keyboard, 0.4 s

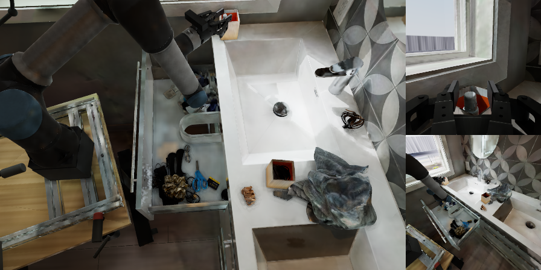R 85 684 864, 73 -4 68, 69 0 -73, 35. Camera 794, 0 89 45, 100 0 0

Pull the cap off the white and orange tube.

> a35 r18 s29 k5 q1 j2 x1
